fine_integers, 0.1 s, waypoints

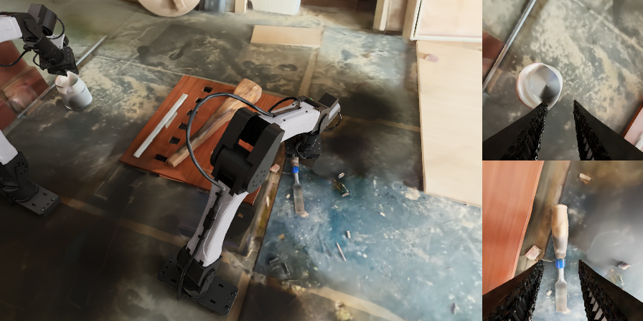R 457 -398 72, 26 11 -96, 41 -91 1, 52. L 400 447 155, 35 18 -92, 60 -79 7, 40. Camera -117 -481 776, 54 27 -80, 43 -90 -1
45683,-39821,7174,-29918,-6374,-4303,5201,39973,44664,15458,-28541,-9847,-6181,3991

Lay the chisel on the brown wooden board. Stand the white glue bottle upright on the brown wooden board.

45603,-39327,6922,-29629,-6543,-4393,5158,40053,44696,15590,-28485,-9893,-6163,4032
